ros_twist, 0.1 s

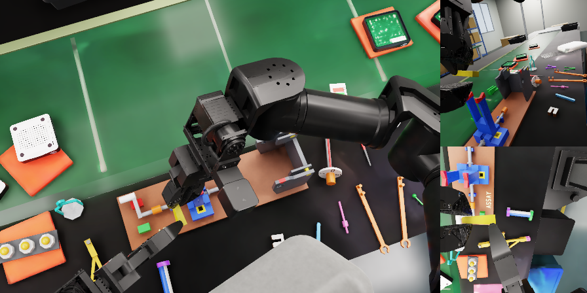R 327 66 259, -21 42 -88, -6 90 44, 11. L 283 84 257, 38 -84 -39, 4 44 -90, 26. Camera 153 38 1142, 28 -9 -96, -32 -95 0

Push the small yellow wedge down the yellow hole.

right_twist: {linear: {x: 0.000, y: 0.000, z: 0.000}, angular: {x: 0.00, y: 0.00, z: 0.00}}
right_gripper: {position: 0.000}
left_twist: {linear: {x: 0.006, y: -0.013, z: -0.007}, angular: {x: 0.00, y: 0.00, z: 0.00}}
left_gripper: {position: 0.026}
